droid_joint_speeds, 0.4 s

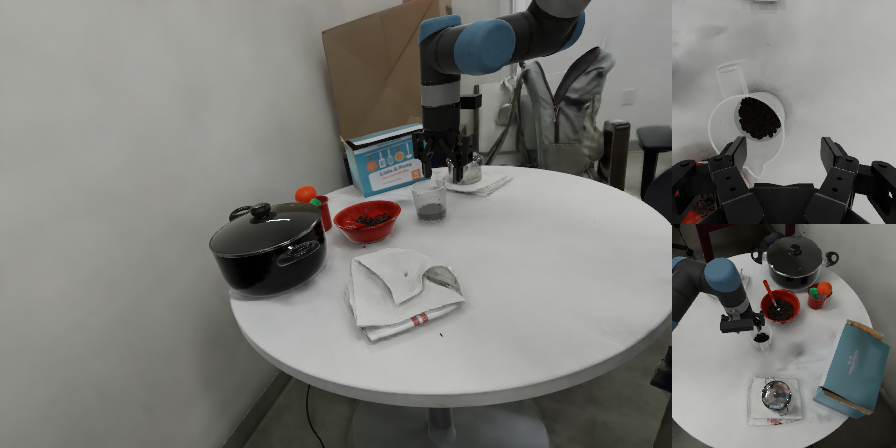R joints -206 -52 97 -139 -88 64, 654 -153 117, 8 0 -100, -100 0 -8, 66. Camera 221 449 361, 76 -51 -40, -62 -75 -22

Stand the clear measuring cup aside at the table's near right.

[0.00, 0.11, 0.01, -0.14, 0.00, 0.00, 0.53]
